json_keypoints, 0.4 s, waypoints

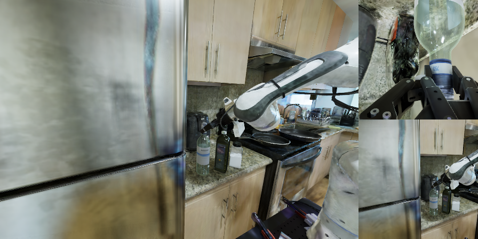R 448 261 292, 66 37 -65, -50 87 -1, 30. Camera -58 617 484, 91 -37 -21, -38 -93 0
{"arm": {"points": [368.6, 216.0, 370.3, 460.3, 239.1, 292.3, 435.4, 282.3, 291.8]}}

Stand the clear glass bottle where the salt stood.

{"arm": {"points": [373.9, 220.8, 353.2, 458.9, 257.9, 276.4, 448.7, 275.5, 276.3]}}
